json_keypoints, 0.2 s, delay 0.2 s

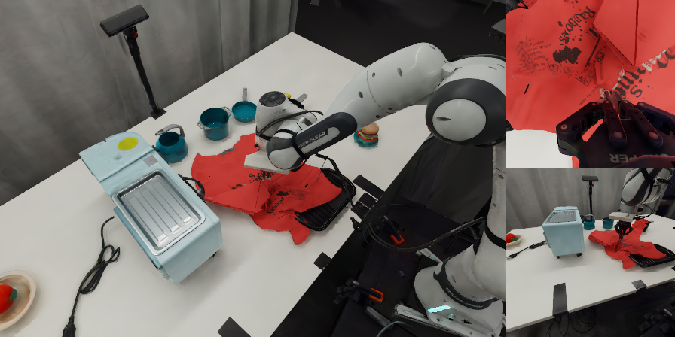R 619 -55 37, -2 0 -100, 92 38 -1, 12. Camera 334 481 893, 32 -50 -81, -83 -56 2
{"arm": {"points": [620.7, -55.0, 157.4, 604.2, -61.1, 37.7, 633.4, -49.0, 37.2]}}

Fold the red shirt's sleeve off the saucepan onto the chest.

{"arm": {"points": [625.1, -61.1, 185.8, 581.0, -79.0, 66.0, 668.4, -43.4, 65.7]}}
